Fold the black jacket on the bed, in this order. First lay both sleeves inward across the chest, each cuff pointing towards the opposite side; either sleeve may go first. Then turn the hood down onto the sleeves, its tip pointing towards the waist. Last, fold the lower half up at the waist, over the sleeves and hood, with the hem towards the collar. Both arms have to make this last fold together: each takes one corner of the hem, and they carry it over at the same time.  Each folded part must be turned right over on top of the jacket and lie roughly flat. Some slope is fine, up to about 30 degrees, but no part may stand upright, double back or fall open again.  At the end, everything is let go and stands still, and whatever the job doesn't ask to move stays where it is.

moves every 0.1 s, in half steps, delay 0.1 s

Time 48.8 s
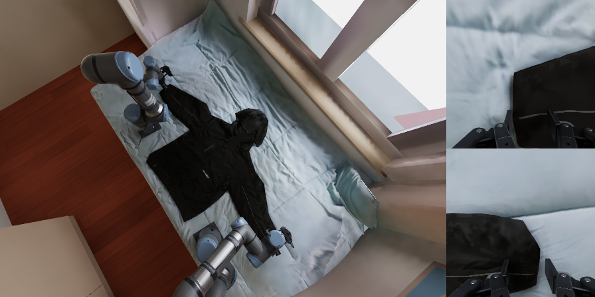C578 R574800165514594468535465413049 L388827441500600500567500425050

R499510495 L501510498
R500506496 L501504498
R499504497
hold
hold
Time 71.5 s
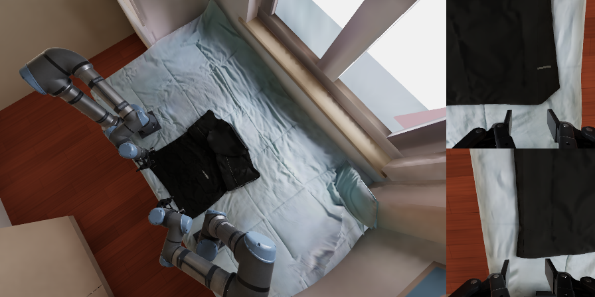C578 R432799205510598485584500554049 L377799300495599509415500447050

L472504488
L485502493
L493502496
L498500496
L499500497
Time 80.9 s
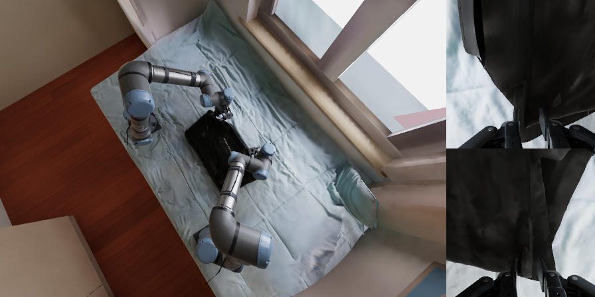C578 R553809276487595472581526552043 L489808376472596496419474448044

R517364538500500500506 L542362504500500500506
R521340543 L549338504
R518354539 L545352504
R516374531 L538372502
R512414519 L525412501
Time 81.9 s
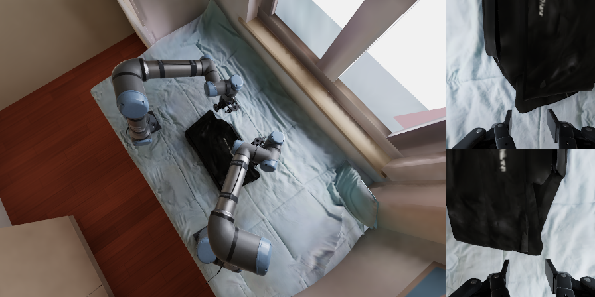C578 R556783284487595472581526552049 L497782377471596496419474448050

R501498498
hold
hold
hold
hold
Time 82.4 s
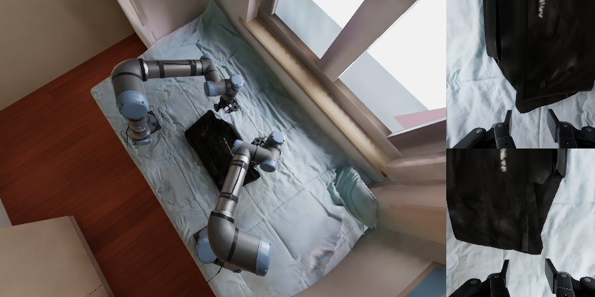C578 R556782283487595472581526552049 L497781376472596496419474448050

hold
hold
hold
hold
hold
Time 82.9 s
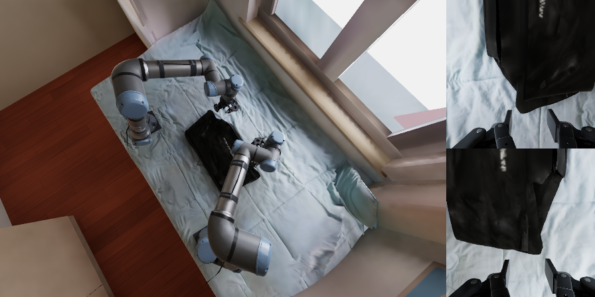C578 R556782283487595472581526552049 L497781376472596496419474448050

hold
hold
hold
hold
hold
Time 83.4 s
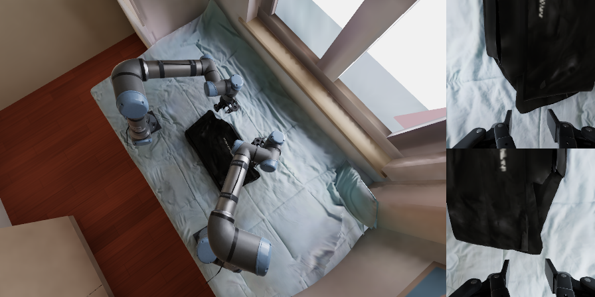C578 R556782283487595472581526552049 L497781376472596496419474448050

done
